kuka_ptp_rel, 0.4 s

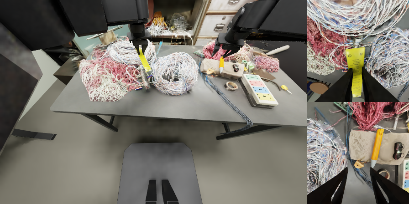R joints -94 44 102 -81 -105 -53 63, 672 -329 122, 22 -7 -97, -30 -95 0, 53. L joints 94 -11 -100 63 113 70 -70, 691 93 130, 5 3 -100, 34 -94 -2, 20. Torso joints 140. Base. Camera 219 27 396, 51 1 -86, -1 -100 -1

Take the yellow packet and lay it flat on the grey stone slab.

R: PTP_REL {A1 0.11, A2 0.36, A3 -2.65, A4 -10.87, A5 2.62, A6 -6.81, A7 -4.11}
R: GRIP(54.0)
L: PTP_REL {A1 0.06, A2 1.81, A3 -0.97, A4 -4.13, A5 -0.72, A6 -2.17, A7 -0.68}
L: GRIP(13.9)
